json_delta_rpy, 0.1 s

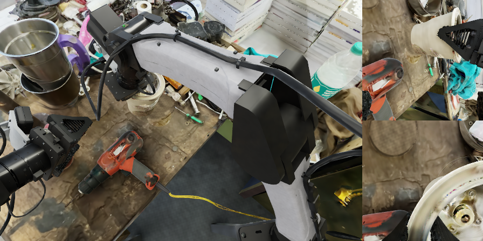R 399 109 158, 23 26 -94, 53 -84 -10, 18. L 264 203 208, 65 -51 -56, 23 -57 79, 93. Camera 73 25 633, 43 -10 -90, -14 -99 4

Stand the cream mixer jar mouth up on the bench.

{"right": {"position": {"x": 0.6, "y": 0.2, "z": -7.2}, "rotation": {"roll": -0.9, "pitch": -0.3, "yaw": 0.3}, "grip": 0.00}, "left": {"position": {"x": -1.1, "y": -0.1, "z": -1.8}, "rotation": {"roll": 0.0, "pitch": 0.2, "yaw": 0.0}, "grip": 1.00}}
